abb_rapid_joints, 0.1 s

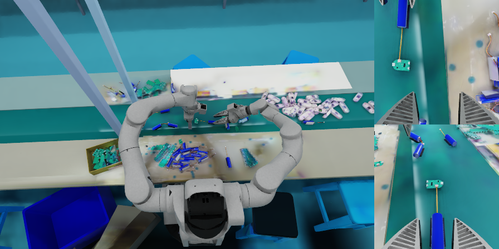R joints 11 -52 -121 -63 64 17 54, 573 -150 47, 14 76 -64, 98 -18 0, 44. L joints -34 17 112 -87 -42 56 -58, 516 26 120, 0 0 -100, -100 9 0, 60. Camera -113 45 1291, 47 0 -88, -4 -100 -2
T_ROB_R: MoveAbsJ [11.1,-51.7,-120.6,-62.8,64.4,16.7,53.7], vmax, fine, tool0;
T_ROB_R: g_MoveTo 44.2;
T_ROB_L: MoveAbsJ [-33.7,16.9,112.4,-86.9,-42.1,56.0,-58.1], vmax, fine, tool0;
T_ROB_L: g_MoveTo 60.0;

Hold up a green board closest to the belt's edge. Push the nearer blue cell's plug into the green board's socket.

T_ROB_R: MoveAbsJ [14.7,-55.5,-121.2,-65.9,63.8,15.2,55.7], vmax, fine, tool0;
T_ROB_R: g_MoveTo 44.6;
T_ROB_L: g_MoveTo 61.9;
